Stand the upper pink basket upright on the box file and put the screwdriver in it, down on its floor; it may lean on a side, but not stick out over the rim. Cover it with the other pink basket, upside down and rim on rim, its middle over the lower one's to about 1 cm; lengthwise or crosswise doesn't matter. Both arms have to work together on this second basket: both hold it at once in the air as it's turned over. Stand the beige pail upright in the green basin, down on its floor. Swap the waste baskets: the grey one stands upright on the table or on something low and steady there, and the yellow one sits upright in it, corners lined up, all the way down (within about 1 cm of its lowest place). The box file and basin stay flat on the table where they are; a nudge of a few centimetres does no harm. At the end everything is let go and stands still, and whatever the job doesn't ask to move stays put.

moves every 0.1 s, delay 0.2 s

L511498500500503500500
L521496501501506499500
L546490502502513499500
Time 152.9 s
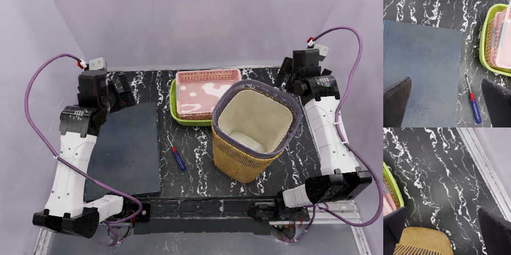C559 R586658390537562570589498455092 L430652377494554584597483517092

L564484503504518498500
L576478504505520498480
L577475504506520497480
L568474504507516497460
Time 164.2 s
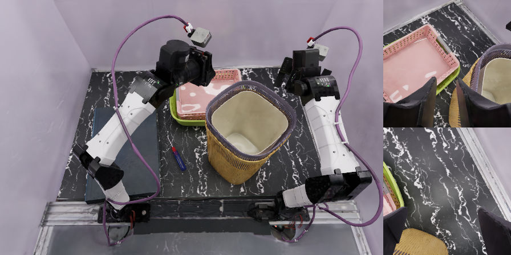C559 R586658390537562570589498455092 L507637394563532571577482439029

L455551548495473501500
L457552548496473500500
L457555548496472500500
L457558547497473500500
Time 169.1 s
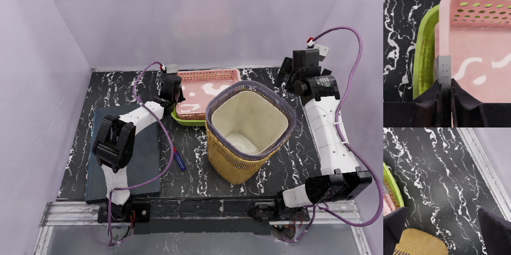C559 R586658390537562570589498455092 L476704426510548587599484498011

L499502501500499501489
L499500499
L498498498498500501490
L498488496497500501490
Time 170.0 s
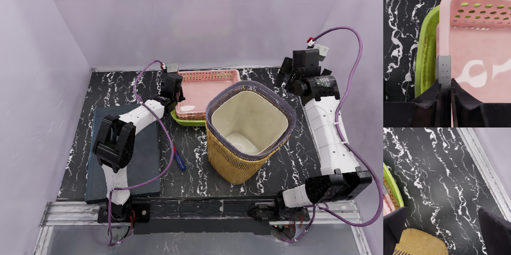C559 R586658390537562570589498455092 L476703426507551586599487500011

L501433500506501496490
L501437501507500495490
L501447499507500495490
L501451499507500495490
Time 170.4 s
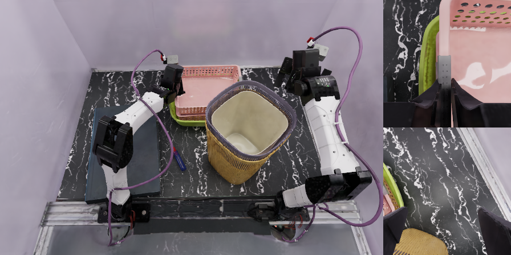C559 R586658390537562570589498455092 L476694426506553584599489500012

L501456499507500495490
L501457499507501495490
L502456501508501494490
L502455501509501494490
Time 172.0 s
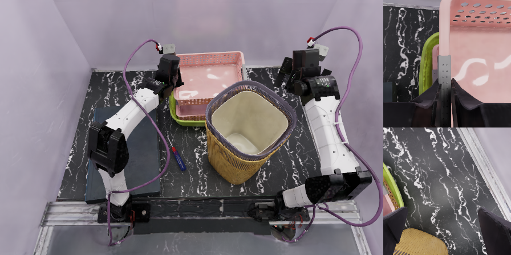C559 R586658390537562570589498455092 L476679426509546588599484498011

L500502502
hold
L500497500
L500497500
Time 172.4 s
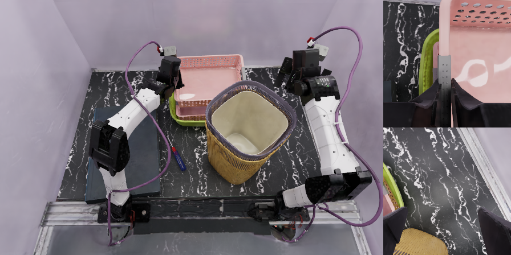C559 R586658390537562570589498455092 L476682426509548587599485498011

L500498500
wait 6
L491500496498499499490
L481500493497498499490
L458502485495496498490
L436501477493493497490
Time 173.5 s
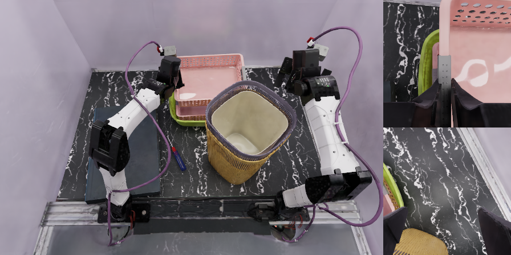C559 R586658390537562570589498455092 L476682426509548587599484498011

L421495470493493497490
L420490467495493496490
L425493464495496497490
L430503462493499498490
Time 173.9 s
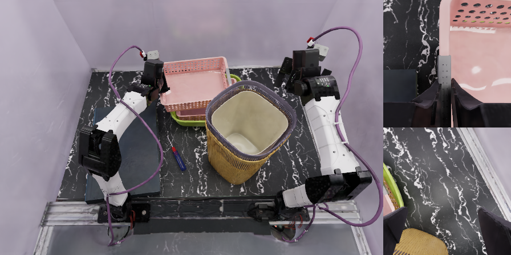C559 R586658390537562570589498455092 L457685422503553585598482508011

L432511461491501499490
L432515460491501499490
L433517458491501499490
L435516457492502499490
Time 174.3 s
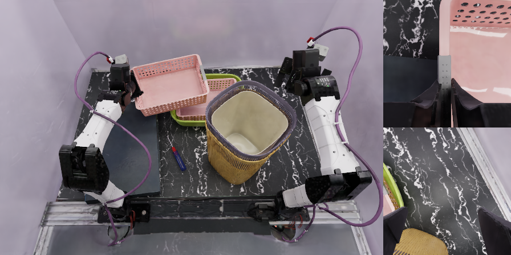C559 R586658390537562570589498455092 L431683413498555583596479517011

L437517458493502499490
L438519458494503500490
L439523458494502502490
L440525458494502503490
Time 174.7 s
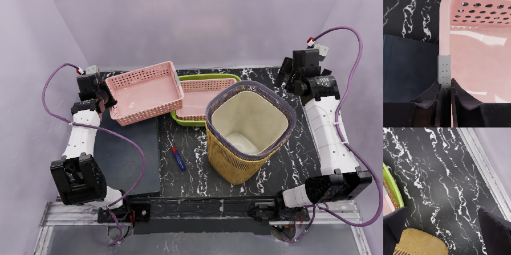C559 R586658390537562570589498455092 L406687403492559580594478526011

L453526466494503504490
L464525474496504504490
L484525486498506503490
L497527494499506501490
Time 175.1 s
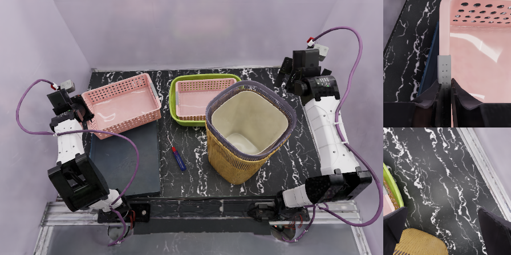C559 R586658390537562570589498455092 L384694391483563576592483535011

L505529499499506499490
L505530500499505499490
L505527499498505498490
L506525498497505498490
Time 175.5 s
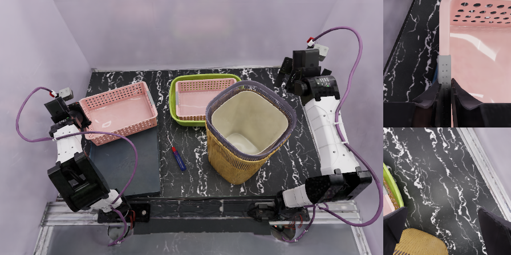C559 R586658390537562570589498455092 L380701388483563576593485534011

L506517498497505498490
L505512498498504498490
L506509498498504498490
L506510497498504497490
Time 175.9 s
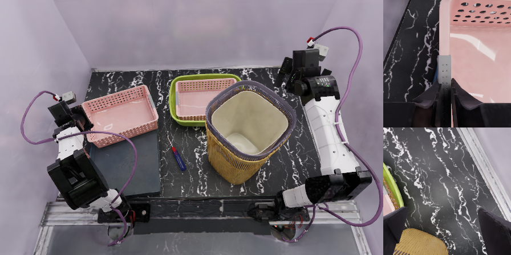C559 R586658390537562570589498455092 L380706389483563576593485533011

L507510496497504497490
L507511496497504497490
L506510496497504497490
L504509496497503497490
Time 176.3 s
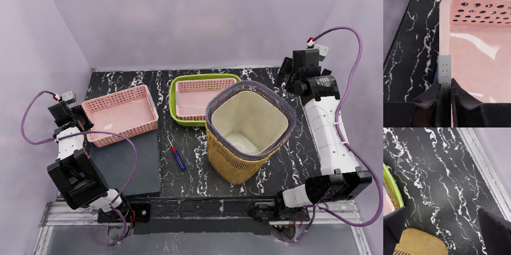C559 R586658390537562570589498455092 L381706389484562576594485532011

L503506496497501498490
L502503496
L502502497
L502502497
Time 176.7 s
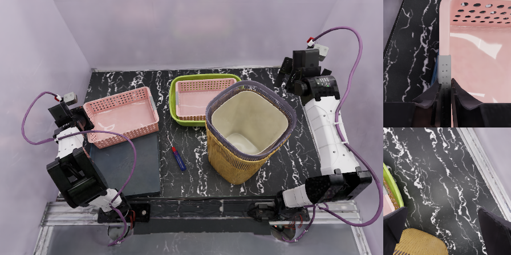C559 R586658390537562570589498455092 L381707389487564576594484530011

L502501498
L501501498
L501501498
L501501498
L501501498
L500501497
L500501497
L499501497
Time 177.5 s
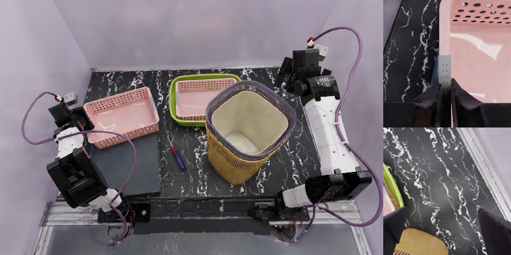C559 R586658390537562570589498455092 L382708389487564576594484530011

L500501498
L499501498
hold
hold
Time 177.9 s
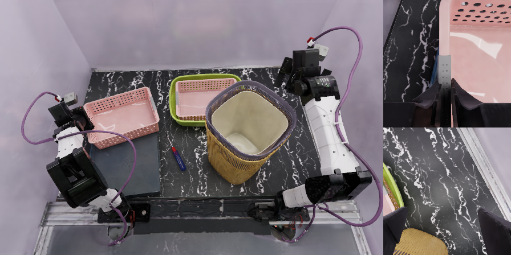C559 R586658390537562570589498455092 L382708388487565575594484530011

L500501499500500500525
L500501499500500500525
L500501499500500500523
L497497504502500502500
L496495505503500503500
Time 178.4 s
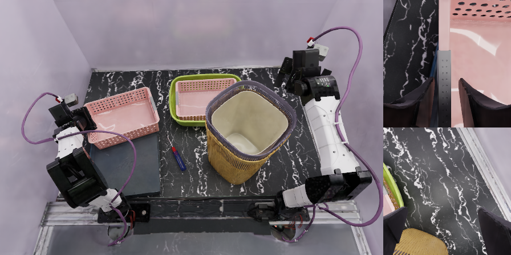C559 R586658390537562570589498455092 L382709387488567573594483531034

L496495506504500503500
L496495505504500502500
L498491503502500501500
L500488498500501500500
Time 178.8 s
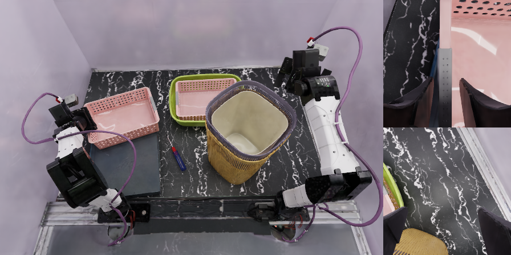C559 R586658390537562570589498455092 L382709387488567573594483531035

L500475496
L498461494498501499500
L496448495499502500500
L496445493499504500500
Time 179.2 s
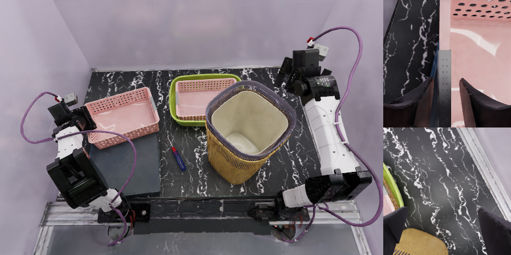C559 R586658390537562570589498455092 L382706387488567573594483531035

L513459487495516503500
L530472483492527506500
L547488480490536509500
L555496479490541511500
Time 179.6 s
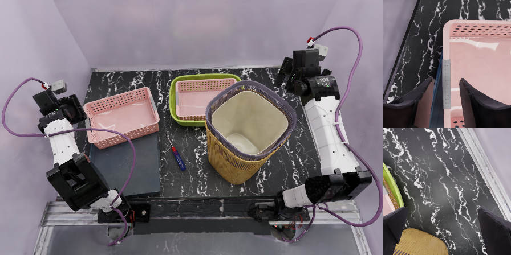C559 R586658390537562570589498455092 L379689388487564576595487527035

L561499481490545512500
L560500481491546512500
L559501480492546512500
L557501479493546511500
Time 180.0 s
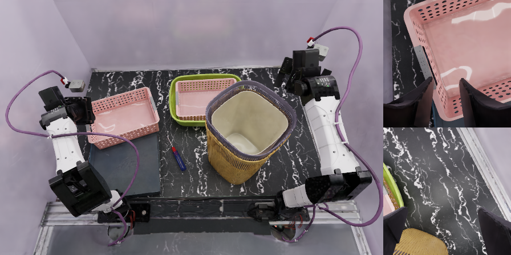C559 R586658390537562570589498455092 L393687384505570571600499493035

L557501478494546510509
L556500477494546510509
L556501477495545509507
L555501476495545509500
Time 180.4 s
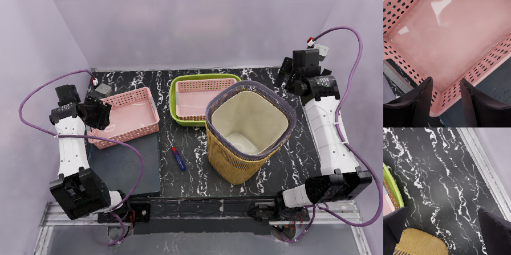C559 R586658390537562570589498455092 L409688380524577560588509453040

L554502475495545508500
L552502474495545508500
L551504474494545507500
L549507473493545507500
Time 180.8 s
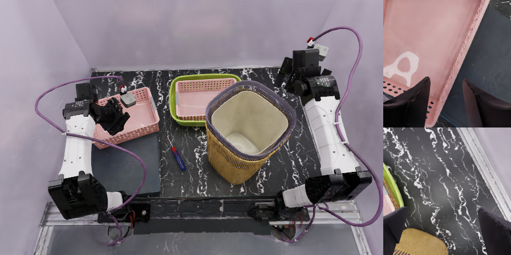C559 R586658390537562570589498455092 L425689376537582544559516421044

L547510473492545507500
L546513473492544507500
L544514472492544507500
L542513472492544508500
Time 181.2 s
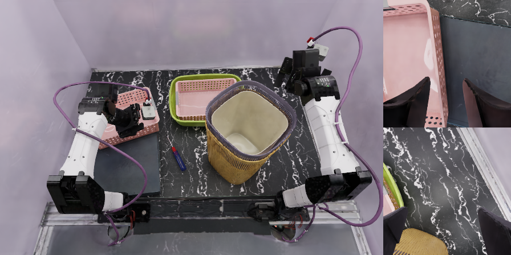C559 R586658390537562570589498455092 L441690370545586524519517403044

L540513472492544508500
L538514472492543509500
L537515471493543509500
L535514471493543509500
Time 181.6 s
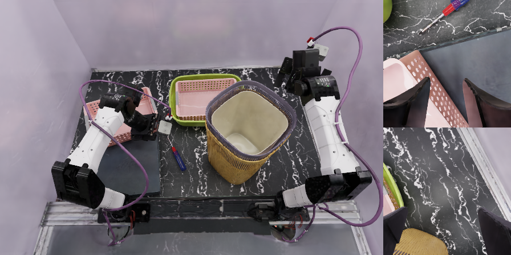C559 R586658390537562570589498455092 L457694365544590502475514404044

L535514471493544509500
L533514471493544510500
L534517472494543509500
L534519474495542509500
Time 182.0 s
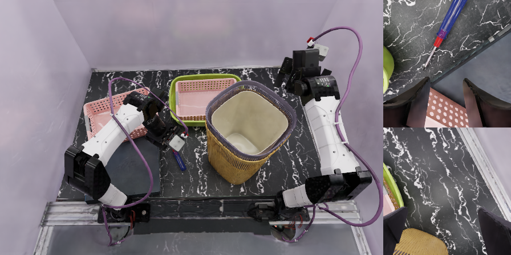C559 R586658390537562570589498455092 L471698359534593484437510423044

L523530479496531507500
L513541485496521506500
L499541487495511505500
L492538488494506506500
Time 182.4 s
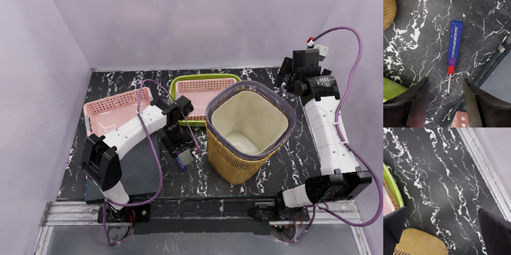C559 R586658390537562570589498455092 L483705353520594474412505452044

L493524490494503505500
L494514491495502504500
L495508491495502503500
L493508489494502504500
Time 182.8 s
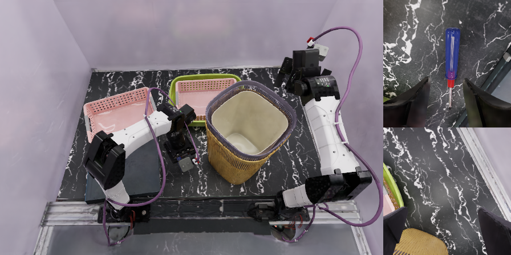C559 R586658390537562570589498455092 L483713352516595472410503456044

L492508488493502504500
L492507487493502504500
L492507488493502504500
L493504489494501504500
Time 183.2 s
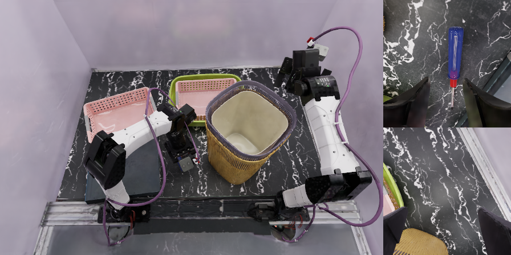C559 R586658390537562570589498455092 L484714352517595473410503457044

L495502491496501503500
L497500494497500501500
L499499496
L500499498
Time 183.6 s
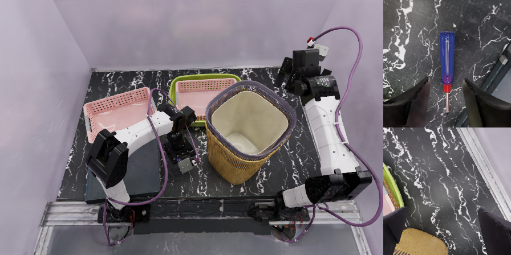C559 R586658390537562570589498455092 L482716350513594468409498458044

L501499499
L502499500
hold
hold
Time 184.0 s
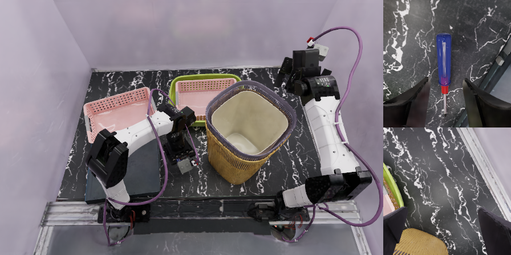C559 R586658390537562570589498455092 L481716349512594467409497458044

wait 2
L503502505505500498500
L505506509509500496500
L505512512514499493500
L507514516520499490500
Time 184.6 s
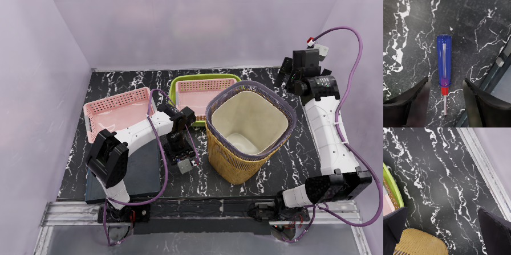C559 R586658390537562570589498455092 L481716349513593467409497458044

L507514517522499489500
L508515518522499490500
L510516519518499492500
L510517518513498495500
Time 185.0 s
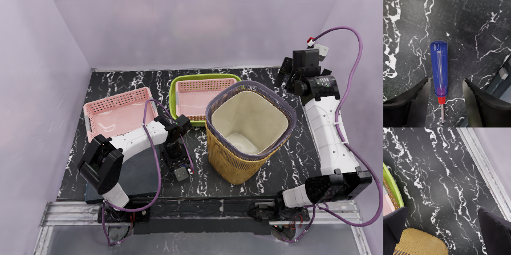C559 R586658390537562570589498455092 L480723347518595475409506459044

L511516518510498496500
L510516517508498497500
L508516513506498499500
L506514511505498500500
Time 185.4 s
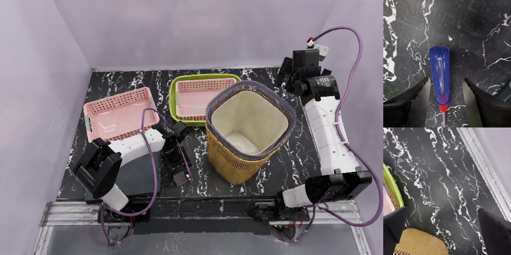C559 R586658390537562570589498455092 L480728348522596482409513460044

L505508510505498500500
L503504510505498500500
L503503510505498500500
L503503510505498500500
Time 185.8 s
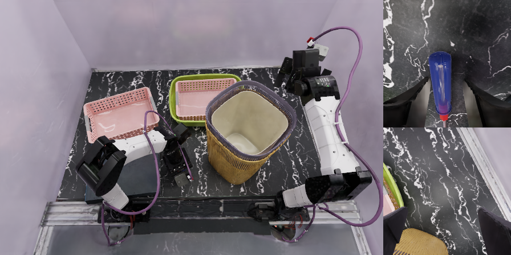C559 R586658390537562570589498455092 L481732348522596482409513460044

L503503510505498500460
L503503510505498500460
L503503509504499500468
L502503509504499501477
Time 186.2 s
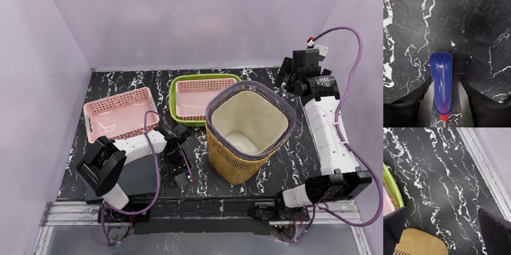C559 R586658390537562570589498455092 L481732348522596482410514460028

L502503508503499501477
L501503506502499501477
L497497502501499502490
L494492499500499502490
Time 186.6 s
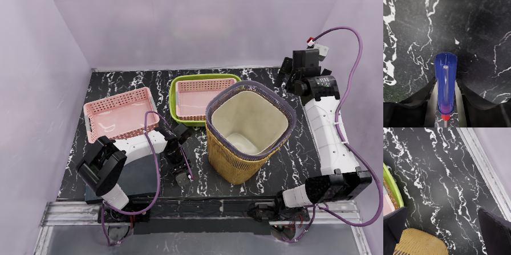C559 R586658390537562570589498455092 L482732349523596485410515459024

L491478496499500503490
L489465494498500503490
L489451495499500502490
L491440497
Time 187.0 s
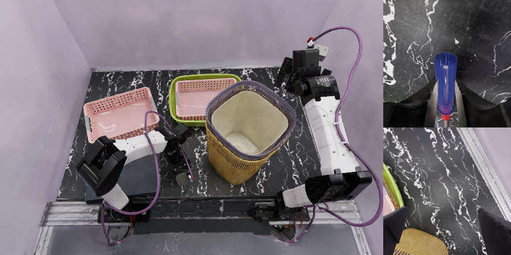C559 R586658390537562570589498455092 L481731349521596484410513459023

L494446497501500498490
L494457497501500498490
L492473496
L493481496
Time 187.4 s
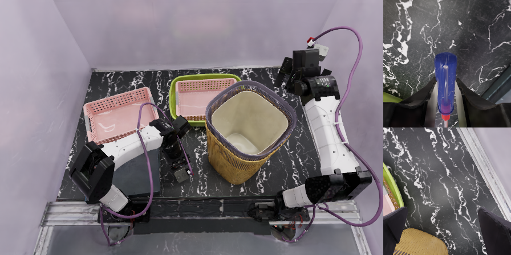C559 R586658390537562570589498455092 L481718350522597487410515459023

L495484498
L497484499
L498484500
L498484501
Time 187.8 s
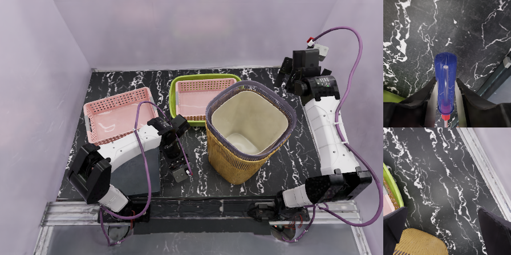C559 R586658390537562570589498455092 L480717349521597486410513459023

L499485501
L499490500
L499497498
L500501498
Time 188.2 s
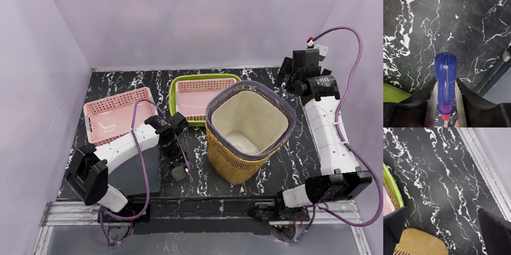C559 R586658390537562570589498455092 L479713350522597487410515459023

L501502499
L502502499
L502502499
L502502499
